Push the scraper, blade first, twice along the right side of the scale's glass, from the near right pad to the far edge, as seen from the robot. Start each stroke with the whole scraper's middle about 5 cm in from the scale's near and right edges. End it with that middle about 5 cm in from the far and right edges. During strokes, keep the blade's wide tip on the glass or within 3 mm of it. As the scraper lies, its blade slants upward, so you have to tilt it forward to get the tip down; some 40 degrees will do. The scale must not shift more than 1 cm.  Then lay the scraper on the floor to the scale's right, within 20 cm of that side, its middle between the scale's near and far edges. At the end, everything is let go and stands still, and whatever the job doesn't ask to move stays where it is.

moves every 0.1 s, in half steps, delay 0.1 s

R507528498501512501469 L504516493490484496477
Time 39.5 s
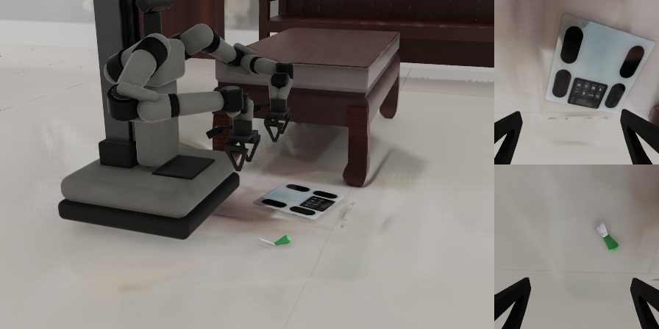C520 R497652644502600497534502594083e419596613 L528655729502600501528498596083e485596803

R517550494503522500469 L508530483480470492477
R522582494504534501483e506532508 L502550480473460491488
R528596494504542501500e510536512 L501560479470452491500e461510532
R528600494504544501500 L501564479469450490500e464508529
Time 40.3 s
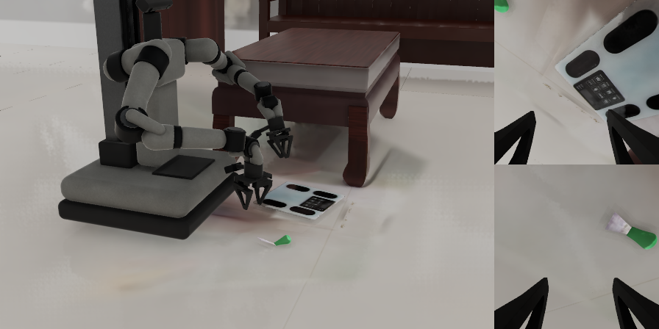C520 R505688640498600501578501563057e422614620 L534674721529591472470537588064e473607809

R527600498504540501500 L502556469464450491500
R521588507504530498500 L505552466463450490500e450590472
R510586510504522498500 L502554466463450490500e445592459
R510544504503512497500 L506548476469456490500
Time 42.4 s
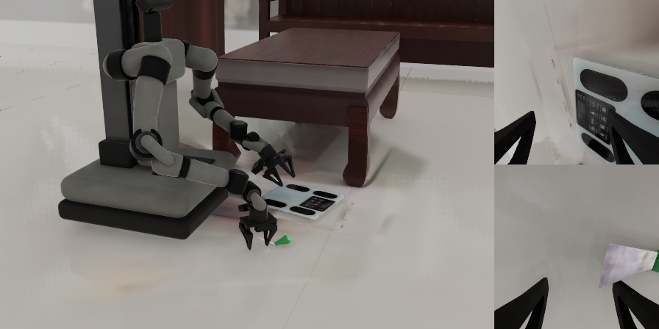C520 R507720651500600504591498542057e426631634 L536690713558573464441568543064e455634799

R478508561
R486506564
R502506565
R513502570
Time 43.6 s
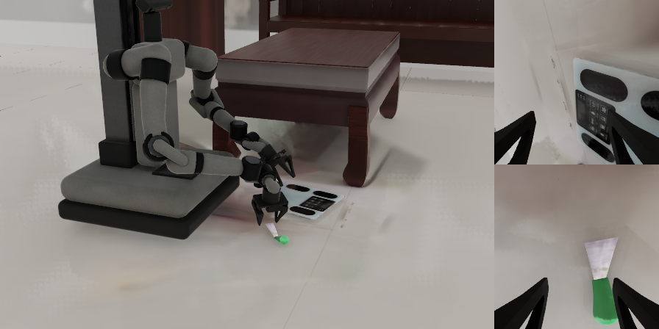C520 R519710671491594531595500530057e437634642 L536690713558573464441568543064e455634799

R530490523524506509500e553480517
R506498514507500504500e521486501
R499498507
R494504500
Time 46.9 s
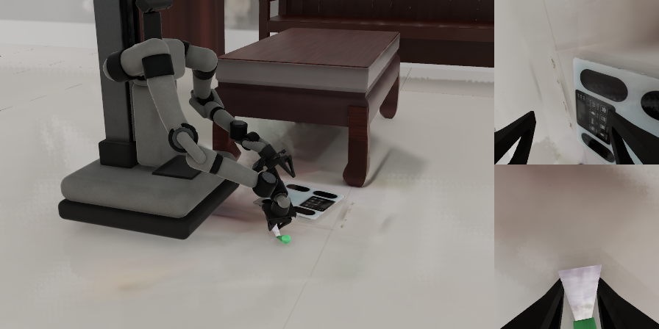C520 R523716679486590542595500531029e449632650 L536690712558572463441569542064e456634799

R500452500502532507490 L504500504
R498476496503554511490 L502504507
R489494503506560514490 L499504504
R489500509506558514490e459520494
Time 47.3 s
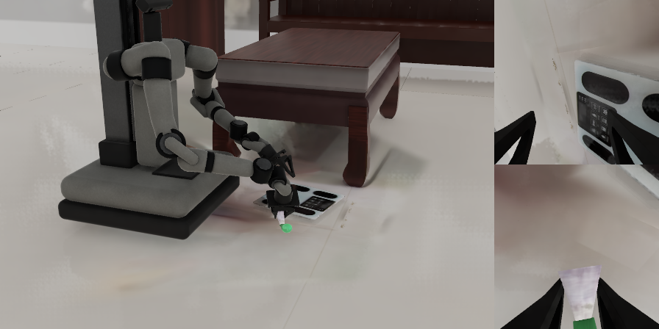C520 R525709678497588547600506494029e440636647 L536690712558573464441569543064e456633799

R497492509507558513490e467518499
R503488506506560511490
R506486506504562510490 Le514490502
R506486506506560511490 Le516488504
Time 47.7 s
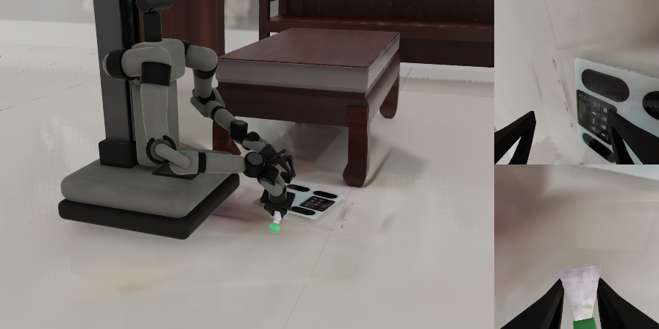C520 R526707678511588546587514453029e434641650 L536690712559573464441569542064e457633799

R505488513509560511490
R512484511507562510490
R520484511507560510490
R529484511507560510490
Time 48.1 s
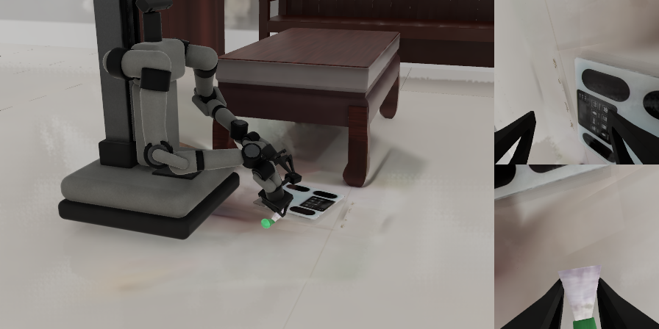C520 R528705678523588543562521424029e434645658 L536690712559573464441569543064e458632800

R541482509506562508490
R548480510507560507490
R554482513509560508490 L491502472503498497500
R554488510509562511490 L484504444504498493500e506528456
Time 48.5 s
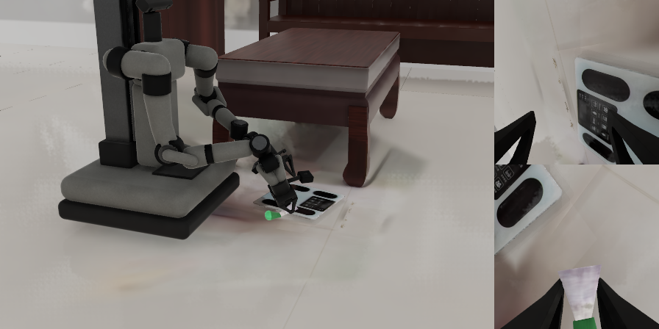C520 R538702676536588531521524405029e443644674 L536690712560572466442569543064e458634797

R557484518510560512490 L473504403503496491500e502548425
R560480521510558510490 L480498393505494486500
R551480521510548507490 L490506388501496490500
R544482523507536504490 L504518399500496494500
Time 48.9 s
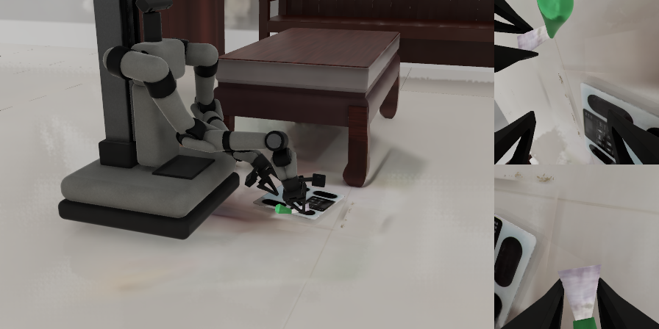C520 R549700676539590517475528407029e457636692 L530695690565569470446571545064e459642781

R525488518504518501490 L521522429
R512490517e503498491 L525516444
R504496507e495510482 L516506468
R497502497 L507498487
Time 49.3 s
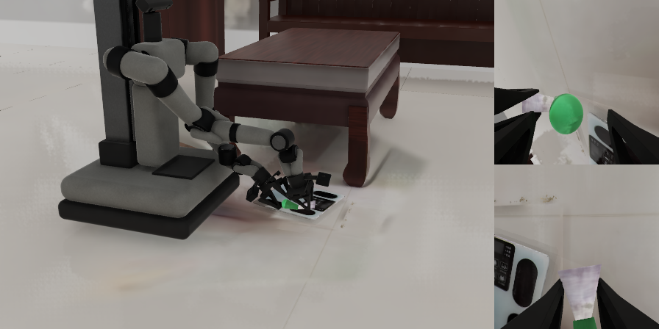C520 R551700678540590516470530409029e461632696 L533699682566569471445571545064e459646771

L503492494
R500498506 L504494496
R497500506 L504494496
R499498504 L503494497
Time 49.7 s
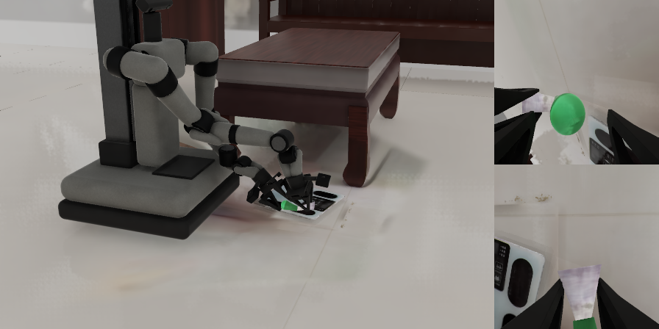C520 R551700677539591516470529409029e460632695 L533699681566569471445571545064e459646770

R502498504 L501496499
L501496499
L501496499
L501498499
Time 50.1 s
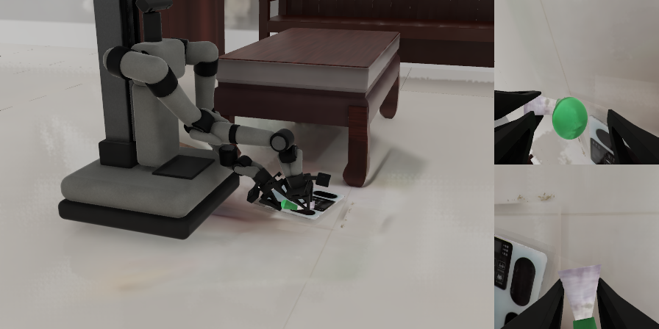C520 R551699678540590517470530409029e460632695 L533699681566569471445571544064e459646770

hold
hold
L500502494500500500460
L500504489500500500460
L501502490500500500460
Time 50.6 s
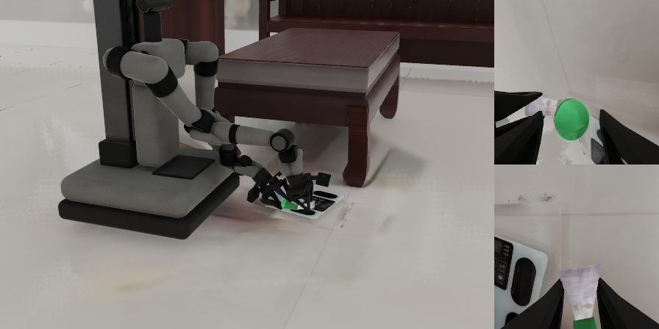C520 R552699678540590516471529409029e460632695 L533699680566569471445571544029e459646769

L500502494500500500470
L500502497500500500472
L500502497500500500472
L500502497500502500472
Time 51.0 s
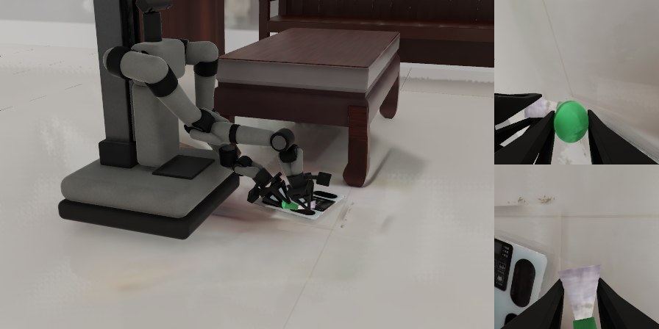C520 R552699677540590516471529409029e460632695 L533699680567569471446572544028e459647768

hold
R497500500501500501534
R497498500501500501534
R489478495500500500529
R481458488500498500508
R475450462499490499500e470534450 L492502526500502508490
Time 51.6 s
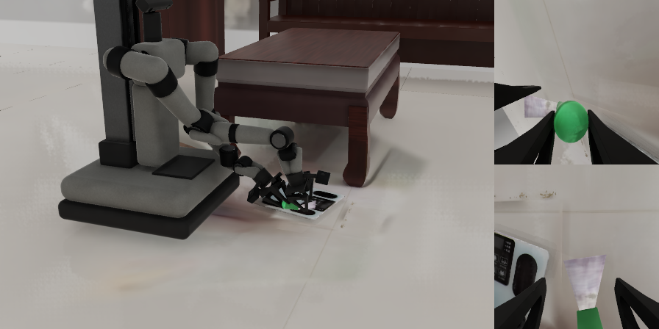C520 R549694678539590519473531409061e457635690 L533699680566569469446571544028e460645772

R463458443499484499500e465540415 L483502550498504517490
R461468419494478500500 L477506585496508527490
R468474417494472497500 L467514604497510535490
R471476417494470497500 L459520613498512537490
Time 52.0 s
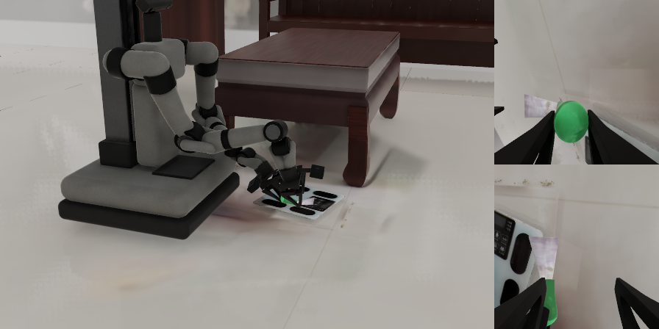C520 R542688669536589527487534407061e452639674 L531697692553576463437565544028e460640783

R465478406492474500500 L458518611498512537490
R468478406490474502500 L458516609498512537490
R468478420494472500500 L457514606498514537490
R471476420496470499500 L457512606497514535490
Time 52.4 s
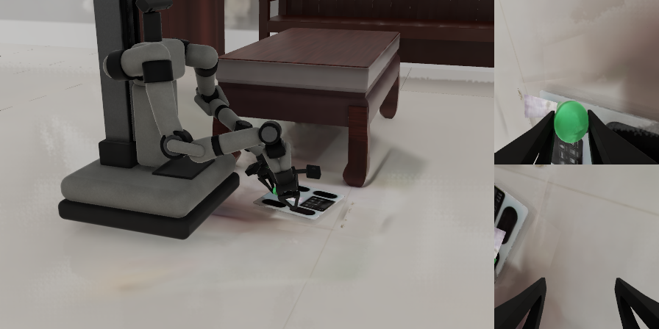C520 R534684652529590532509531405061e445631645 L524699716525586456425546548028e462624804

R471476414496472499500 L459510607497512535490
R470478416496472499500 L457512606497512535490
R470478419496472499500e474410417 L459514607498512534490
R468478420497472500500e476410430 L468534589502508524490
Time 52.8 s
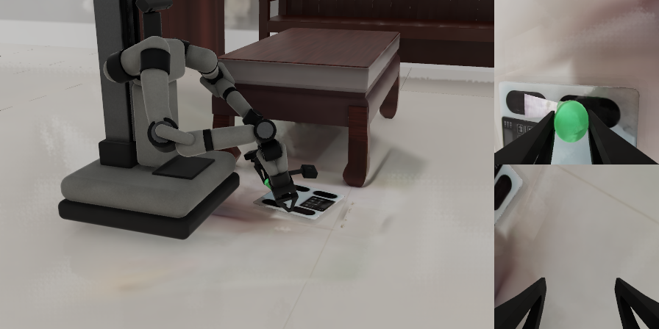C520 R529681640522590537526531409061e440619630 L518699733502587450421532552028e464612812

R471472414497472497500 L475546556502506516490
R475476424494476497500 L479542519499502510490
R477484440496480499500 L486534503
R489490468497488500500 L489522497
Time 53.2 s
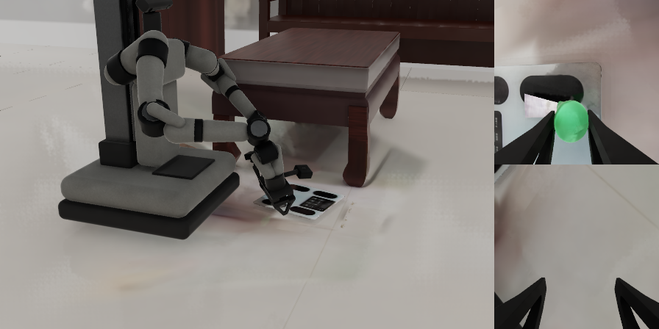C520 R523677625516590540542531415061e436606621 L517706740497587450420528553028e465610813

R495496487 L489520500
L492514503
L490508502
L490504502
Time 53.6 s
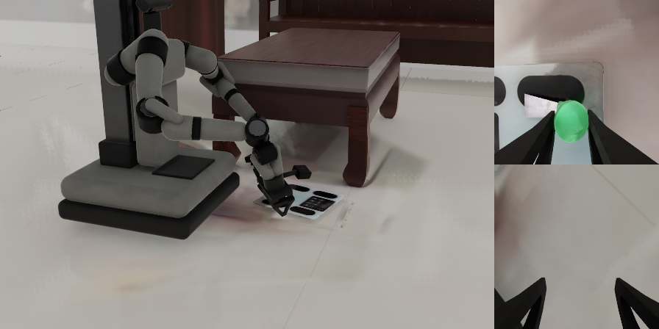C520 R523676624516590540542530414061e436605620 L517708740498587450420528553028e464612813

L490506502
L490506502
L490504502
L493504502
L493504502
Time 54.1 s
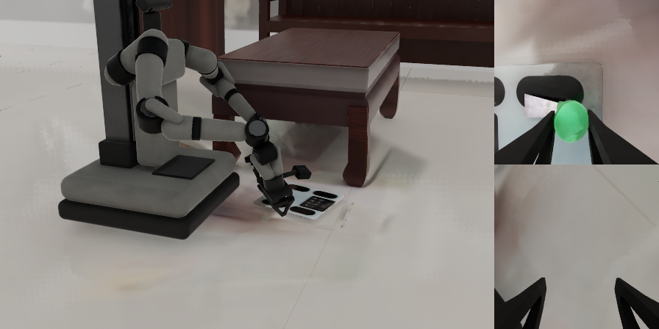C520 R523676624516590540543530415061e436605620 L516708740497587451420528553028e464613813

L493504502
L493504502
L494504500
L496504502
L491504495499500499490
L490506488497500494490
L502506483
L518504481
L536500476500498503490
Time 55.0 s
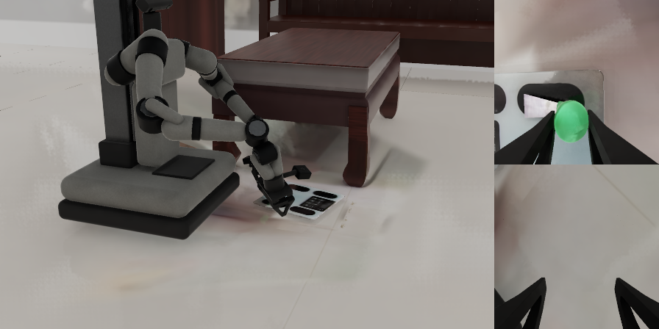C520 R523676624516590540543530415061e436605620 L516709737498586449421530554028e463616811

L546500478
L552500475
L556496470
L556496467
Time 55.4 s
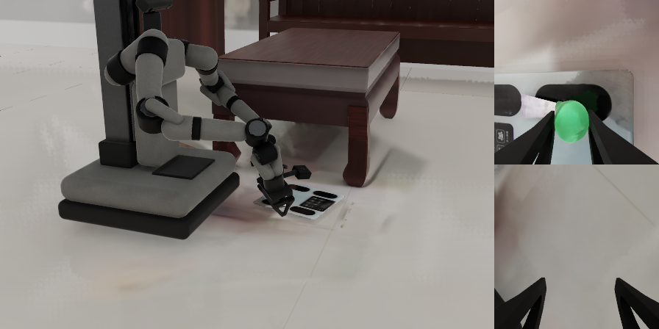C520 R523676624516590540543530415061e436605620 L525709732497587450420528553029e466623805

L556496467501498499490
L554496466
L554494466500500500490
L554494469
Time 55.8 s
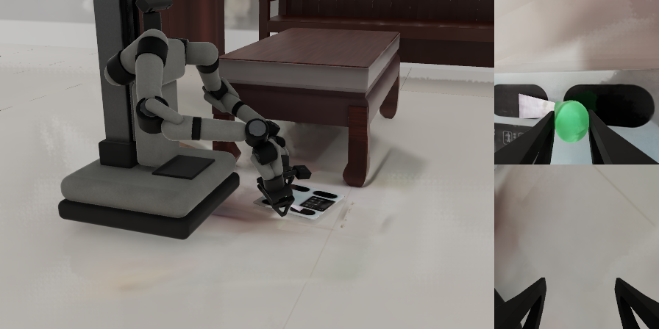C520 R523676624516590540543530415061e436605620 L533710726496587451420527553029e469627798

L554494469
L550494468
L544494468500500500490
L536494476
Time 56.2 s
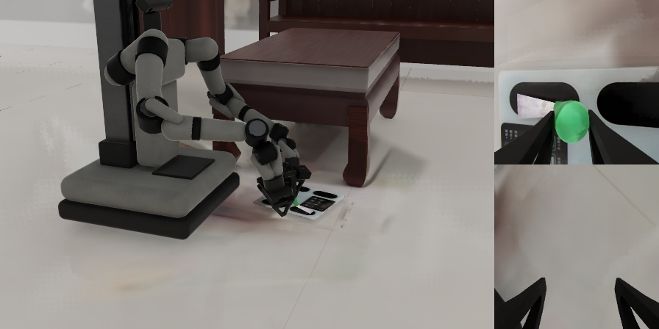C520 R523676624516590540543530415061e436605620 L542710721495587451419526553029e474630790

L532492481
L525492485
L518494490500498500490
L500476503
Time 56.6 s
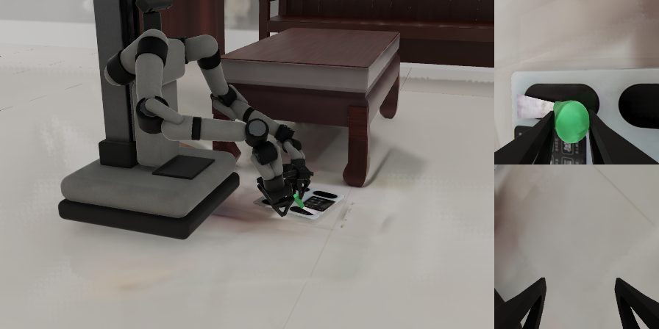C520 R523676624516590540543530415061e436605620 L545709718495587452419525553029e476630789

L483458515
L465462531501500499490
L449488548
L449498548503498503490
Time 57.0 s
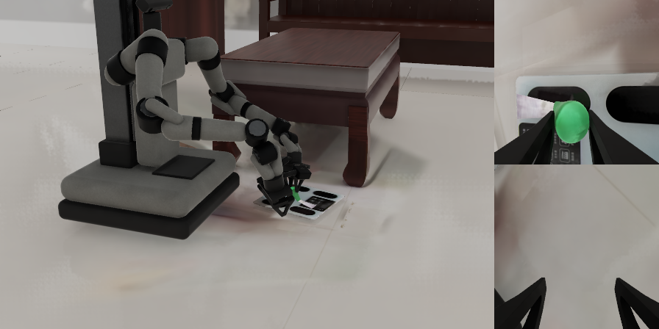C520 R523676624516590540543530415061e436605620 L537704722493588453420523555029e473626795

L452496542
L457488542500496500490
L459488541503498500490
L453496544
